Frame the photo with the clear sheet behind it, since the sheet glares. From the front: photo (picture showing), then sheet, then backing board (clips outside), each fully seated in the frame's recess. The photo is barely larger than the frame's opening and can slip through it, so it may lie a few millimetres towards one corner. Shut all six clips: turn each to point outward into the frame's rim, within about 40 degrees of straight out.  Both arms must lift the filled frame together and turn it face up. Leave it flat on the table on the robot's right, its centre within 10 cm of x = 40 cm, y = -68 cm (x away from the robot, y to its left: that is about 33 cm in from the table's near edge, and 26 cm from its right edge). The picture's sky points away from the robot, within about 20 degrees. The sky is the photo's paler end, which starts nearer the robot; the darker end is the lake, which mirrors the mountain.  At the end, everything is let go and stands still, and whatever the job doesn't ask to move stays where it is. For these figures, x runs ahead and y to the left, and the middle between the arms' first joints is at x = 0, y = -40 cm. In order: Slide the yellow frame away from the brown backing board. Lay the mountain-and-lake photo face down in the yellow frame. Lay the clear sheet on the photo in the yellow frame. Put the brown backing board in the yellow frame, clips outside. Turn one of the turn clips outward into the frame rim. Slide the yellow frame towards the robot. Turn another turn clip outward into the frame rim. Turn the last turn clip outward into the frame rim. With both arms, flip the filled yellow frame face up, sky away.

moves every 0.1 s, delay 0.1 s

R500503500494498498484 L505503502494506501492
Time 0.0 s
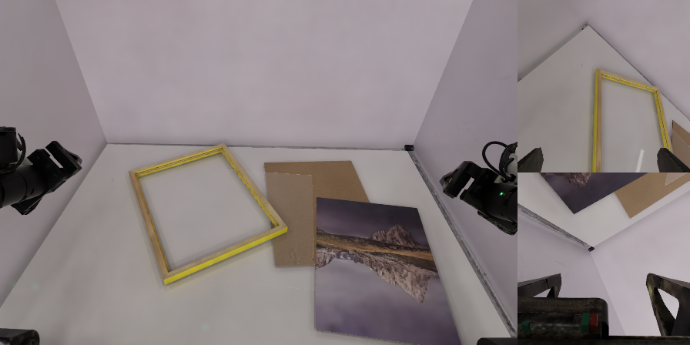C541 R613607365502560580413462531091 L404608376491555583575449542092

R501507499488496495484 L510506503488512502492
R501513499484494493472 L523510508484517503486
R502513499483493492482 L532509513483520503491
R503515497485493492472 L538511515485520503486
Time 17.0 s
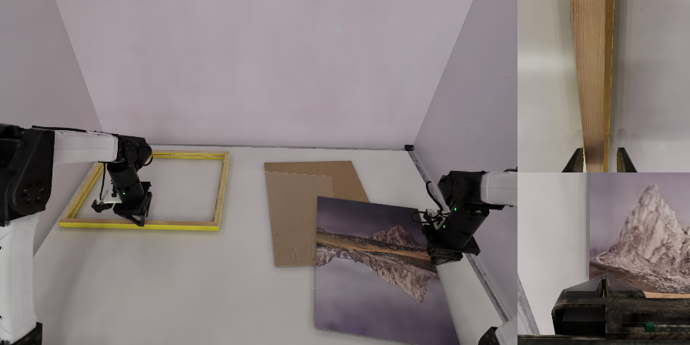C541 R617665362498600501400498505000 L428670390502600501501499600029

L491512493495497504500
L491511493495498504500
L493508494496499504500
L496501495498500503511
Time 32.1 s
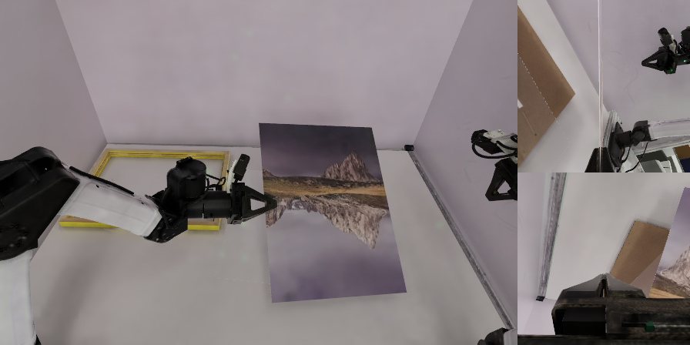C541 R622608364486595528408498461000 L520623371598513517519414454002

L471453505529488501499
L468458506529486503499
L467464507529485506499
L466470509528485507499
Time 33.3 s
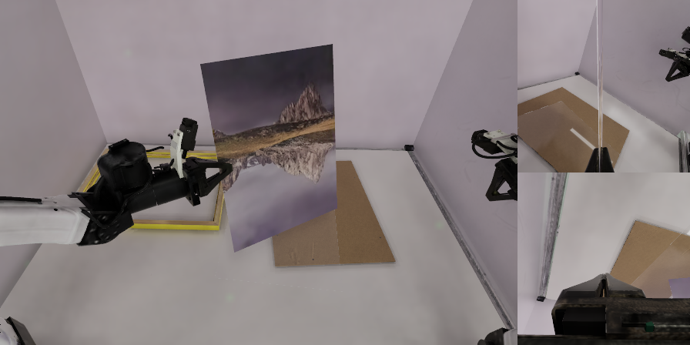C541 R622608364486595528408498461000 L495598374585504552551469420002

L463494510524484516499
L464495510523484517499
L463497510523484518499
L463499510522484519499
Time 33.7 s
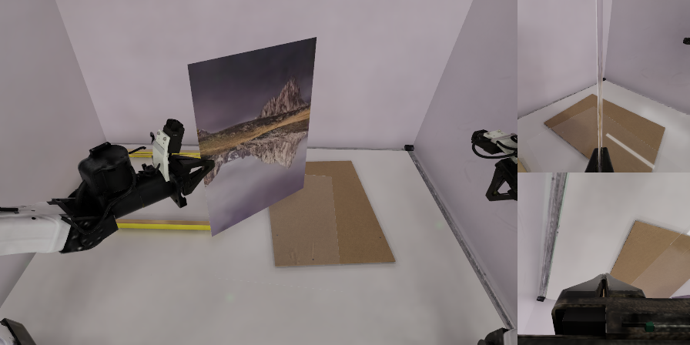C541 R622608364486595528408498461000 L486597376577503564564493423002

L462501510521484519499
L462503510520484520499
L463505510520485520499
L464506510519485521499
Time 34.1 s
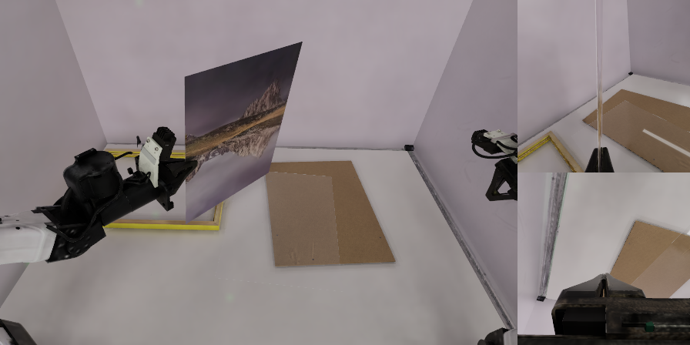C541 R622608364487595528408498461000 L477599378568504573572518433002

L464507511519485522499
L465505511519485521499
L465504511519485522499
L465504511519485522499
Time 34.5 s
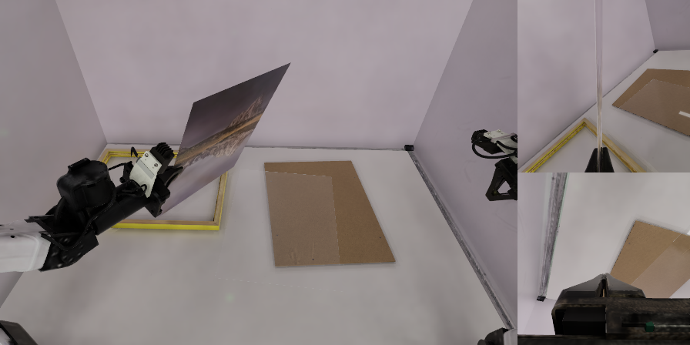C541 R622608364487595528408498461000 L469604380559508580572539443002

L465504511518485522499
L465505512517486522499
L466508512516486523499
L468511513514486524499
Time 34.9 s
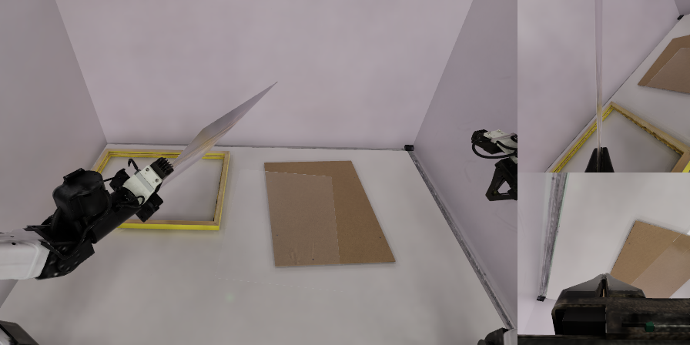C541 R622608364487595528408498461000 L460610383546509588566563459002

L469516513512486525499
L470517514511486526499
L469517515511486526499
L470517515510486526499
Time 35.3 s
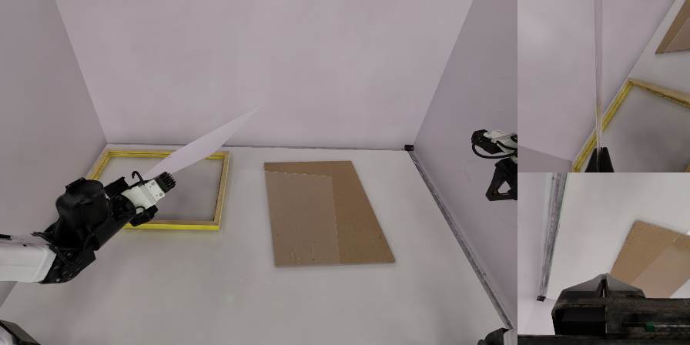C541 R622608364487595528408498461000 L453619386534512593552581471002

L471518515509487526499
L471519514508487526499
L472519515507487525499
L473518514506488524499
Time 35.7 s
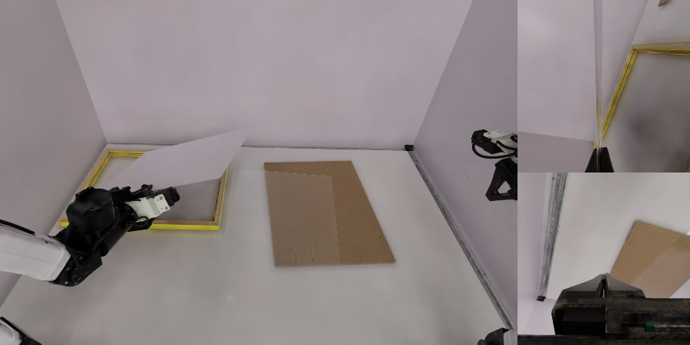C541 R622608364487595528408498461000 L446629390521517596531592477002

L478509512506490518499
L479502513505492513499
L481496514504494509499
L482495515503495507499
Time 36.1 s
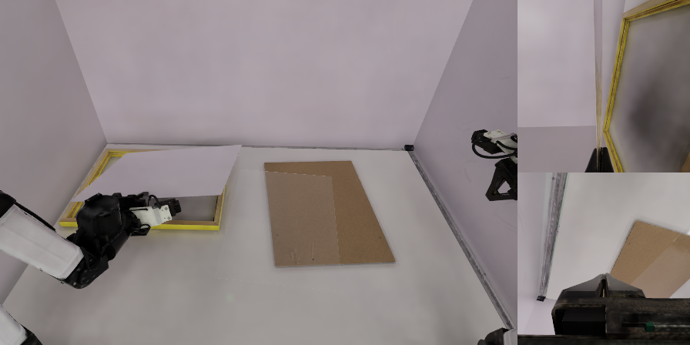C541 R622608364487595528408498461000 L441637393511520597514597478002

L486495515502496505499
L491493515503497504499
L494492515503498503499
L494493514502498503499
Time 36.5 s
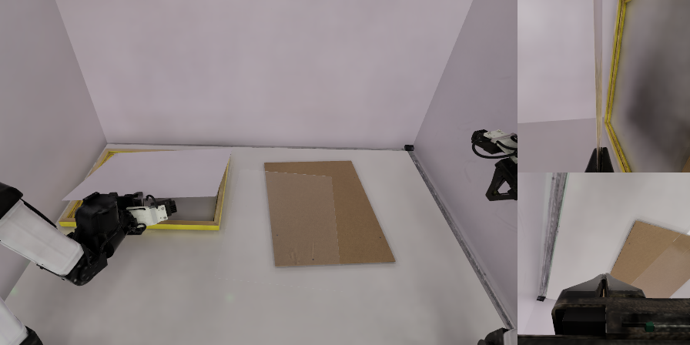C541 R622608364487595528408498461000 L436640395507522597509597477002

L493493514502498502499
L493493514502499502499
L495494512
L497493510
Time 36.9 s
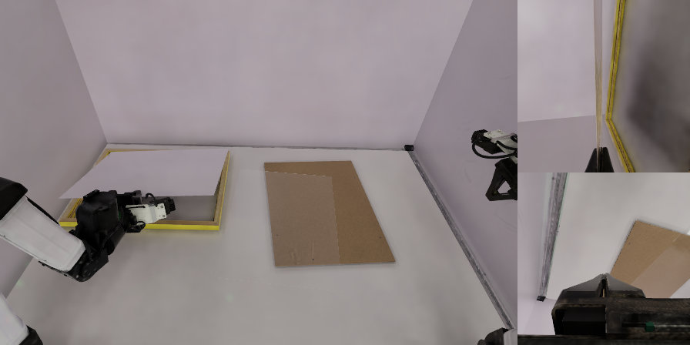C541 R622608364487595528408498461000 L434641397504523597507597477002

L500492508
L501491508
L500491508
L500491508
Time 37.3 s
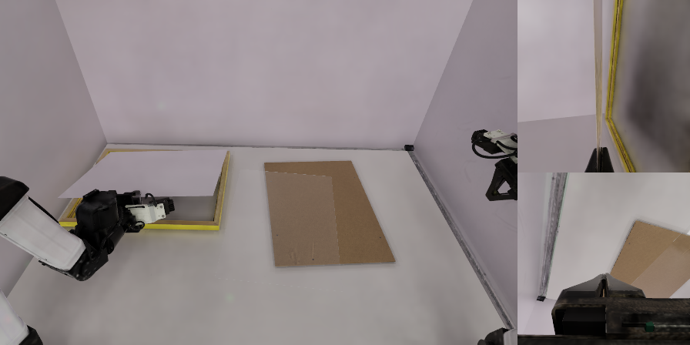C541 R622608364487595528408498461000 L434641398504523597506597477002

L500492507
L500496504
hold
hold
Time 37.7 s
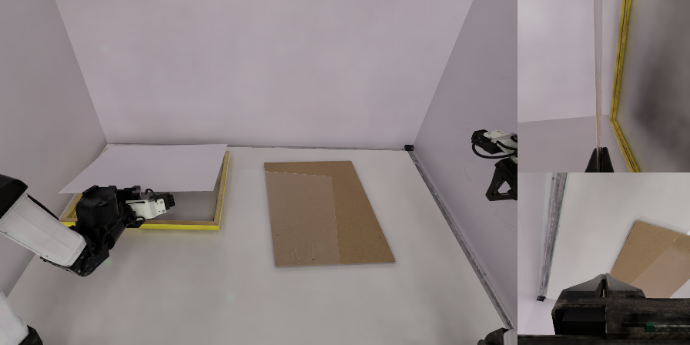C541 R622608364487595528408498461000 L434639400504521598506598479002

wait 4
L500506502
L499513503
L499519505501499500499
L499517505503499500499
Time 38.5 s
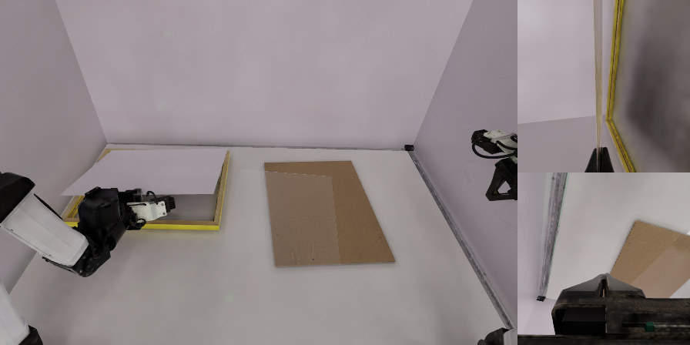C541 R622608364487595528408498461000 L434643400504524597505597476002

L499511506505499499499
L499507506507499498499
L498503505506499498499
L498502503505499498499
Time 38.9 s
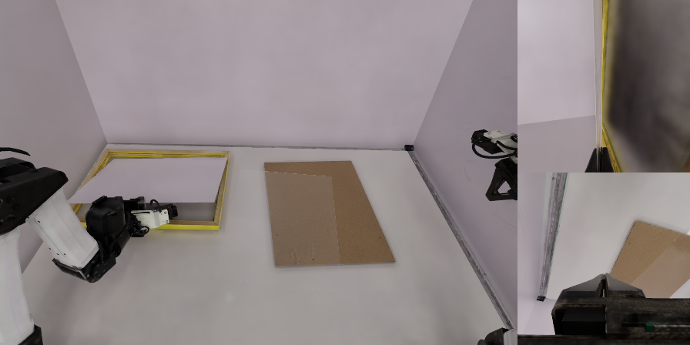C541 R622608364487595528408498461000 L433651401503524597505597476002

L494498501504500499499
L491496501503500499499
L488495502
L488496502
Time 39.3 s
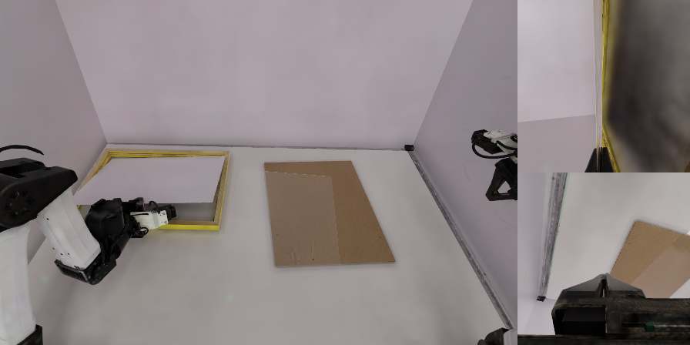C541 R622608364487595528408498461000 L431652403502523597506597477002

L490496501
L491497501
L493497503
L494498505
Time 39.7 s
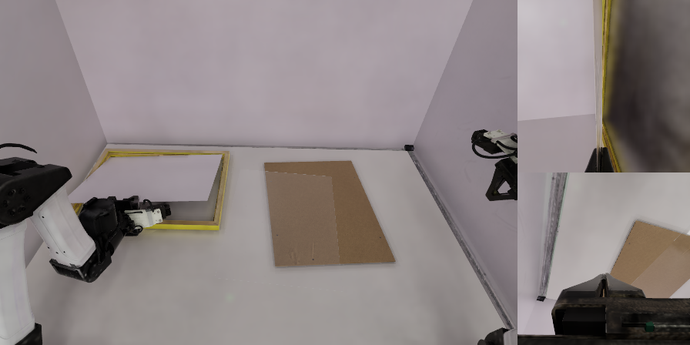C541 R622608364487595528408498461000 L428652404504522597506597478002

L496497507
L497497509502499501499
L497498508
L497500507
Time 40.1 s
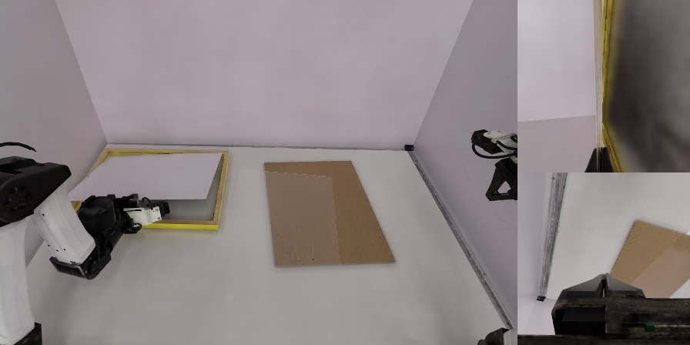C541 R622608364487595528408498461000 L428651406505521598506597478002

L498503505501499502499
L499506503
L499505501
L499505500501498501499
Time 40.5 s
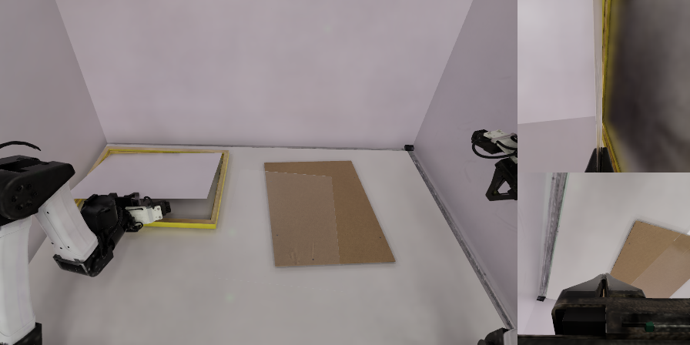C541 R622608364487595528408498461000 L428653408504521598504598478002

L500505500
L500506500501498501499
L500506501501498502499
L501505501500498502499
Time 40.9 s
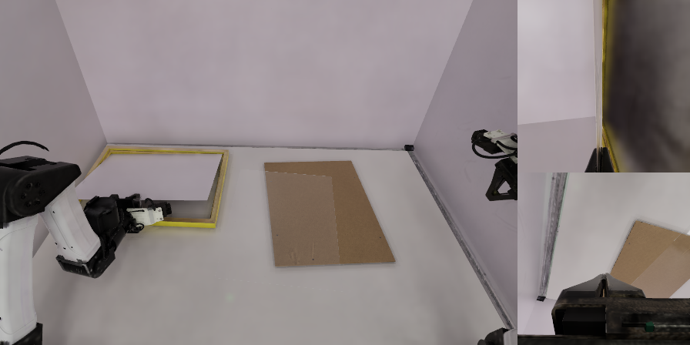C541 R622608364487595528408498461000 L428654408504521598503598479002

L501504500
L501503499
L501503498
L500502498
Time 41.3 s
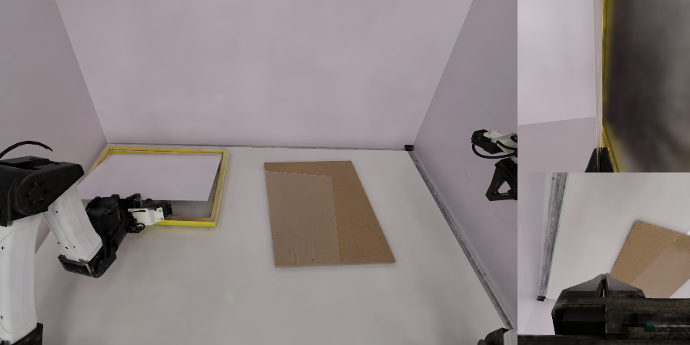C541 R622608364487595528408498461000 L428655409504520598503598480002

L500502498
L500502497
L500502498
L498502498
L498502498
L498501499
L499501499
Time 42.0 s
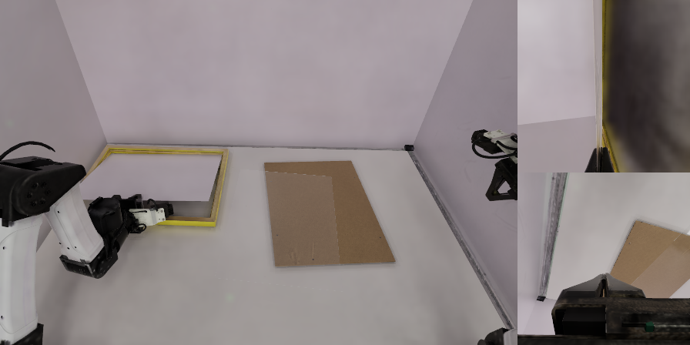C541 R622608364487595528408498461000 L428655409503520598502598480002

L498501499
L498501499
L498497497
L497493495500501499499
L496489494
L496485494500502498499
L497486495
L497487498
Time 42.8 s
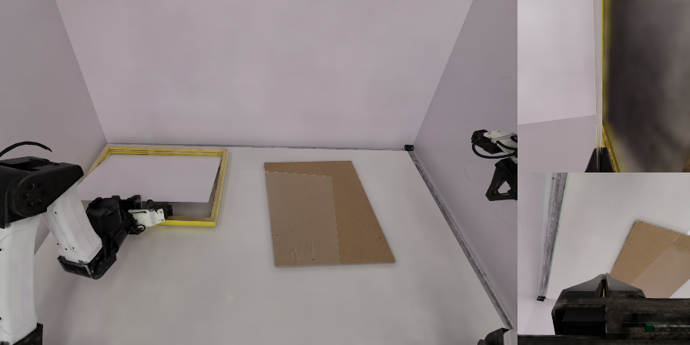C541 R622608364487595528408498461000 L428655408503521598502598478002

L498490499501501497499
L498491499501501497499
L498490499501501497499
L498489499502501497499
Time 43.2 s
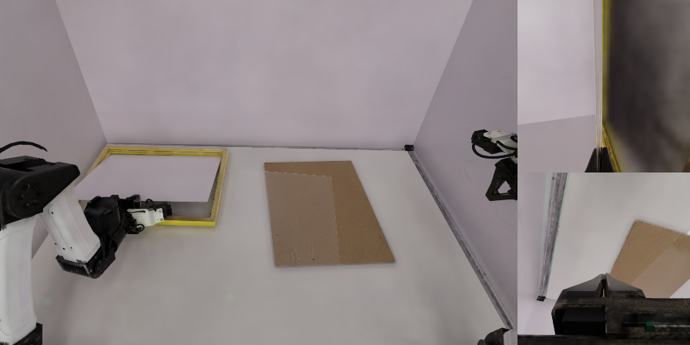C541 R622608364487595528408498461000 L428654407503522597502597478002

L499490499502501497499
L500493500
L501496500
L503498500
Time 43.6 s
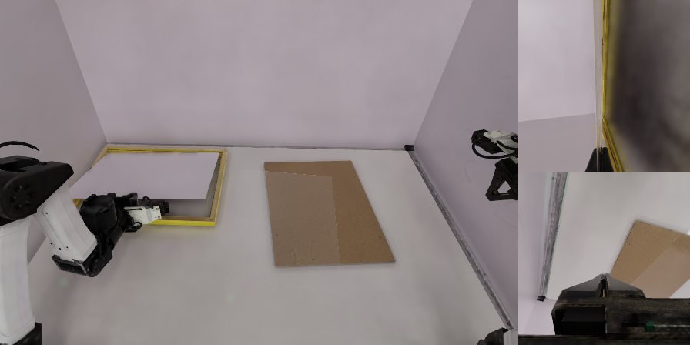C541 R622608364487595528408498461000 L426652407502521598503598479002

L503499499
L503498500
L503498500
L503498500
L503498500
L502498500
L502498500
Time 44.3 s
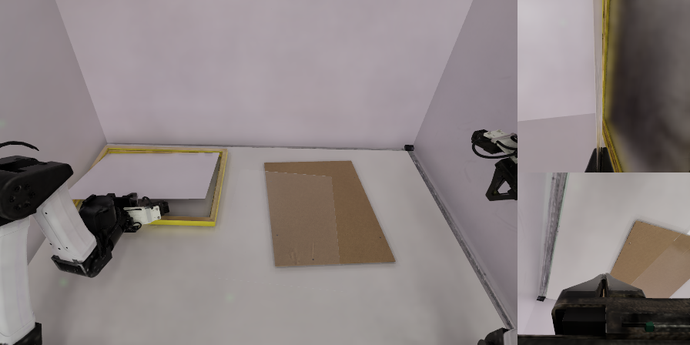C541 R622608364487595528408498461000 L426652407503521598504598479002

L502499500
hold
hold
hold
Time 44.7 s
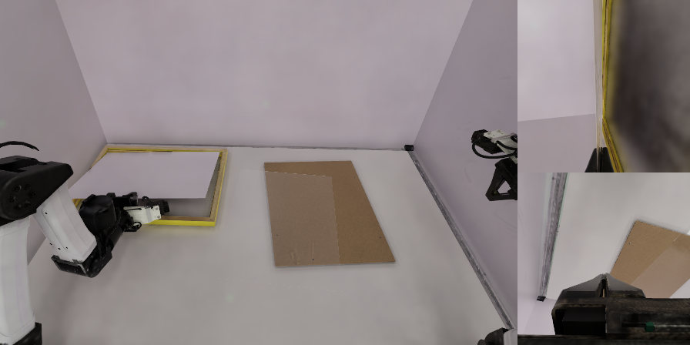C541 R622608364487595528408498461000 L426652407503520598504598479002

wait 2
L500502500500500502499
L500504501
L500505503
L499506504499500503499
L498508507498500503499
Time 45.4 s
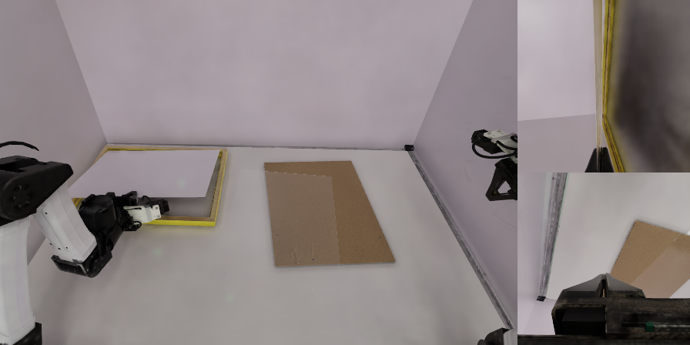C541 R622608364487595528408498461000 L426651407503519598504598481002

L499509509498500503499
L499509511498500503499
L499511512498500503499
L498515510497500503499
L496518508497500503499
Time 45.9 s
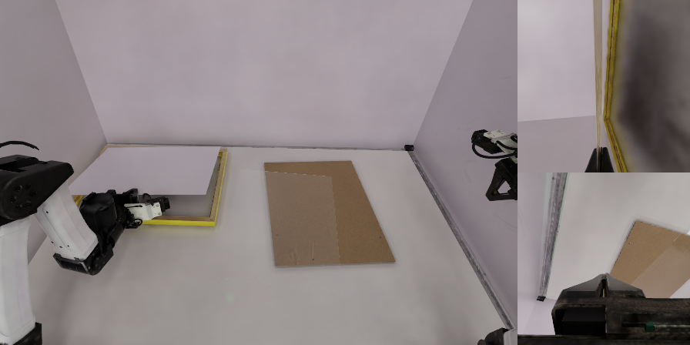C541 R622608364487595528408498461000 L427650409503518598505598482002

L495518507497500503499
L495517508498500503499
L495511508499500503499
L496507508
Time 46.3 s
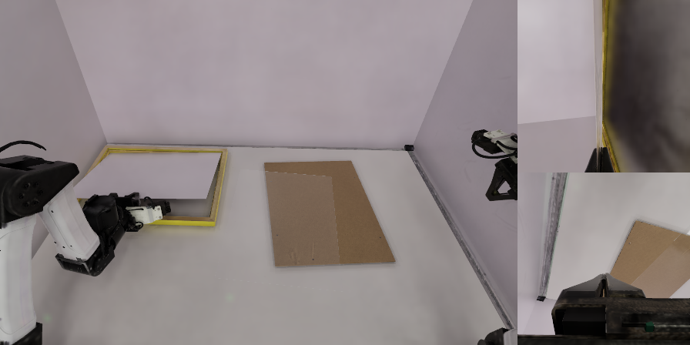C541 R622608364487595528408498461000 L427654409504521598504598479002

L496505507
L496505507
L496505507
L496504506
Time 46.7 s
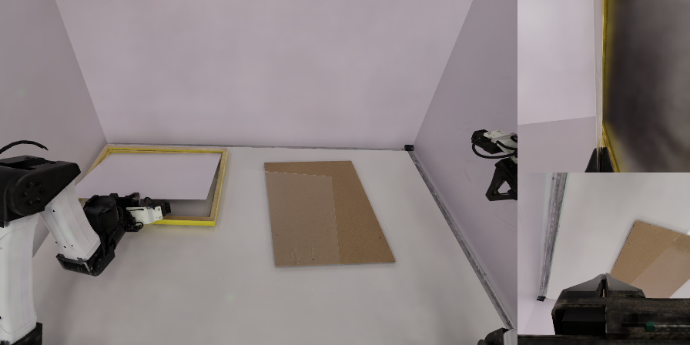C541 R622608364487595528408498461000 L427655410504521598503598479002

L497503503
L498502501
L498502500
L499502500
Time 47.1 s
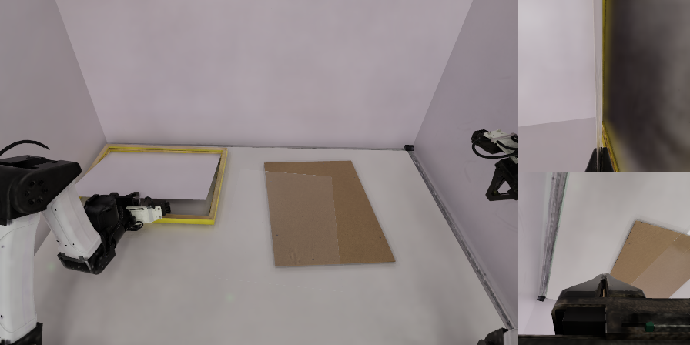C541 R622608364487595528408498461000 L426655411504520598501598479002

hold
hold
hold
hold
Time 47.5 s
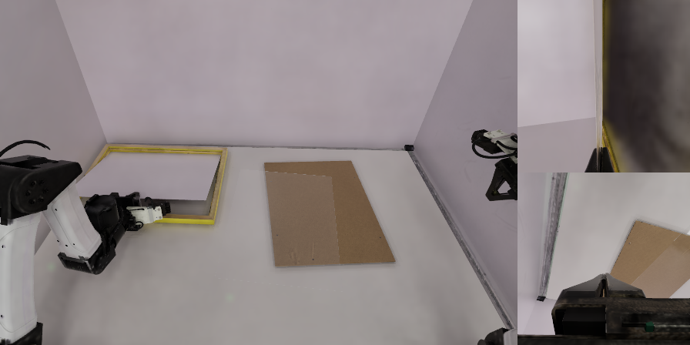C541 R622608364487595528408498461000 L426656411504521598501598479002

L500497499
L499493498
L499489498
L500485498
L500485499
L499487499
L499491501
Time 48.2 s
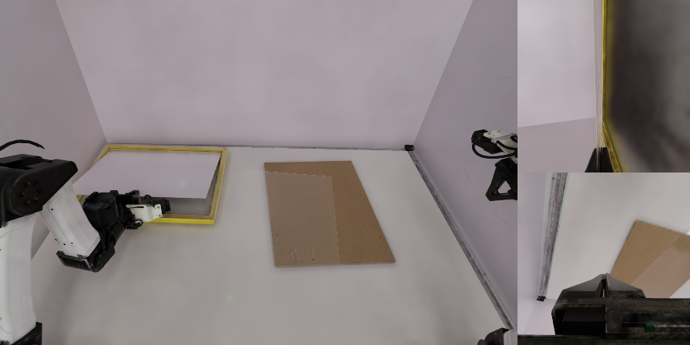C541 R622608364487595528408498461000 L426653411504521598501598479002

L499494503
L499493505
L500492508
L500492506
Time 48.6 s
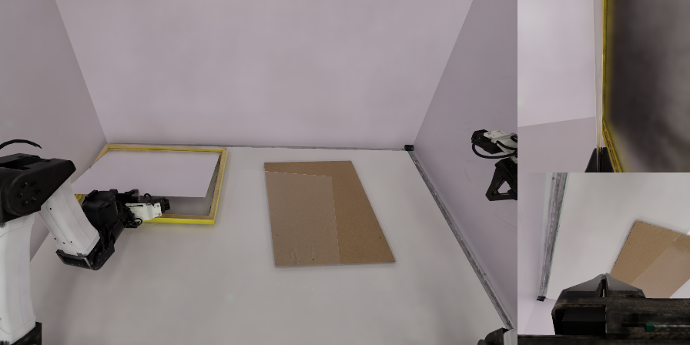C541 R622608364487595528408498461000 L426653412503521598501598478002

L501493503
L501494501
L501494501
L501494501
L501494501
L501494501
L501494501
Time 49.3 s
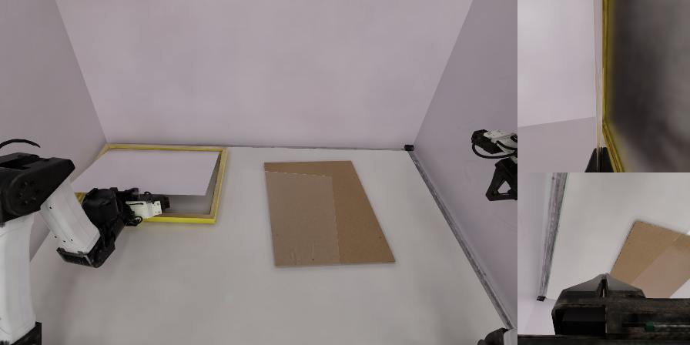C541 R622608364487595528408498461000 L425653413503522598501598478002

L500495500
L500495500
L500496500
L500497500
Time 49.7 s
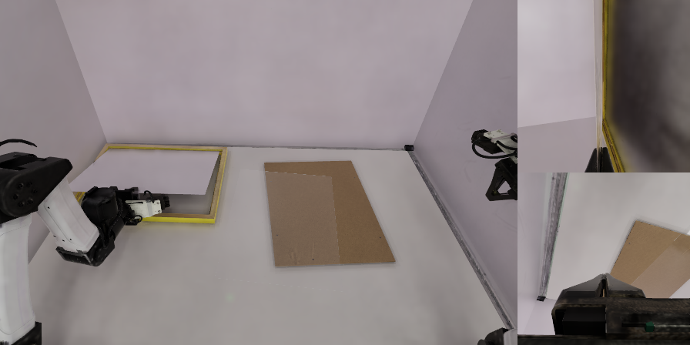C541 R622608364487595528408498461000 L425653413503522597501598478002

L500497500
L500497500
L500500500
L500503501
L500506501
L500508501
L500506501501500500514
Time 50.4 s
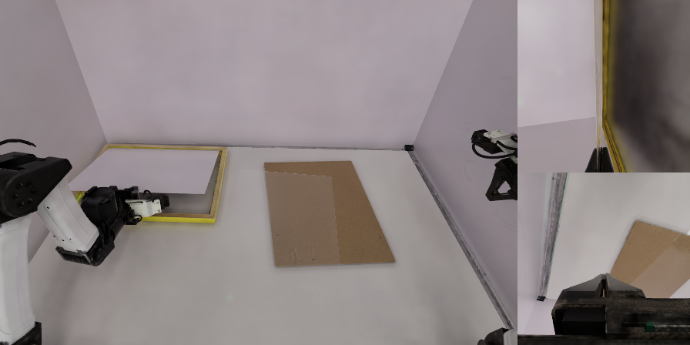C541 R622608364487595528408498461000 L425652413503521598501598479002

L500505502500500500513
L500509502491500501518
L500513502481500501507
L500517502473500501512
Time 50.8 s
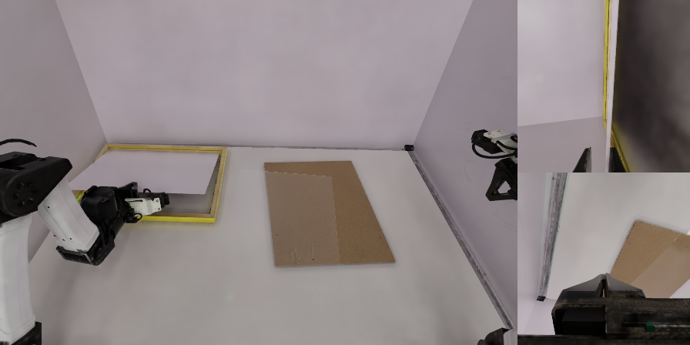C541 R622608364487595528408498461000 L425651414503521598501598479018

L501518501469500501508
L501530497465501501512
L500544491460501502507
L499551487457501502512
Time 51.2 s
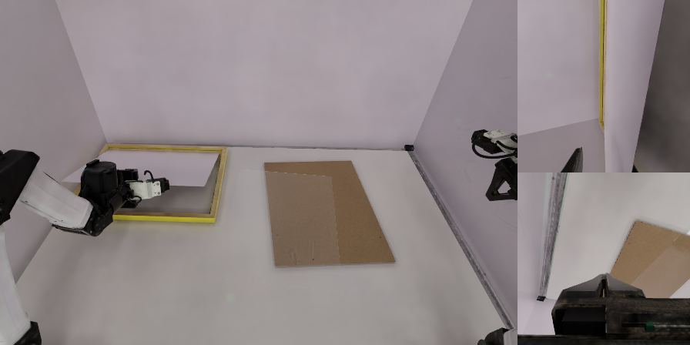C541 R622608364487595528408498461000 L425647419503537593501593463031

L499548486457501502508
L500539480467500501505
L500536473475500501500
L499537464481500500500
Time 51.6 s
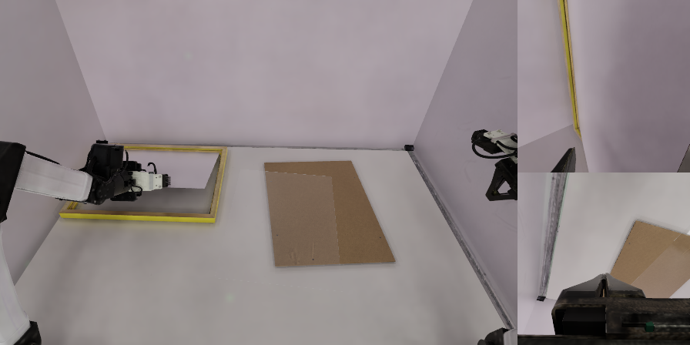C541 R622608364487595528408498461000 L425652420503560580500580440040

L500530464486500500500
L500524465490500500500
L501519467492500500500
L502517469493501500500
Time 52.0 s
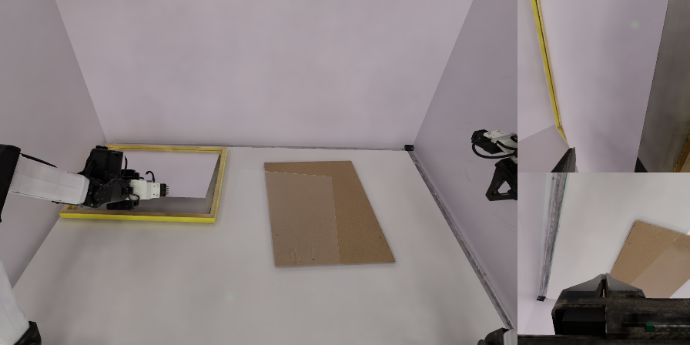C541 R622608364487595528408498461000 L424656414502566575500575434040

L503516470493501500500
L503509472494501500500
L504504474494501500500
L505500476494496493500
